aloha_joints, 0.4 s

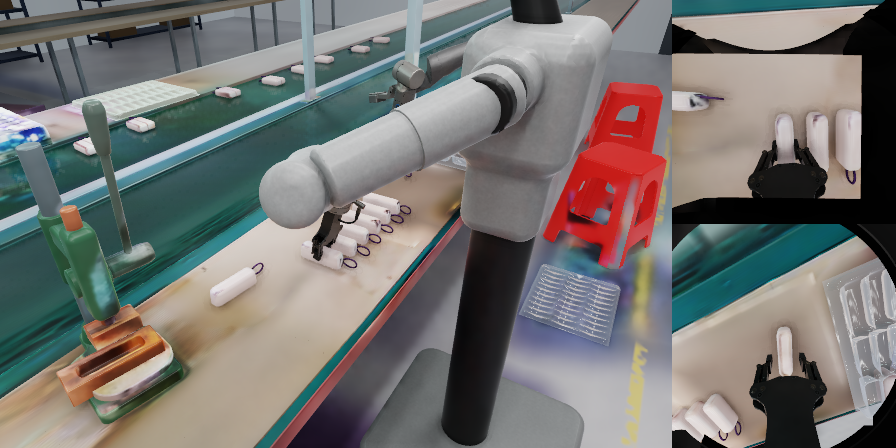R joints 67 66 -86 -98 145 29 -65, 435 -339 61, 21 -8 -97, -37 -93 0, 51. L joints -64 55 96 -120 -131 14 69, 337 178 26, 29 0 -96, 1 -100 0, 28. Camera -182 887 640, 48 -71 -52, -83 -55 -2
[-1.119, 0.964, 1.670, -2.103, -2.290, 0.242, 1.203, 0.39, 1.161, 1.144, -1.497, -1.703, 2.538, 0.499, -1.128, 0.70]

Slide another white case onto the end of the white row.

[-1.143, 0.977, 1.655, -2.133, -2.329, 0.251, 1.231, 0.55, 1.110, 1.103, -1.523, -1.646, 2.489, 0.474, -1.060, 0.31]
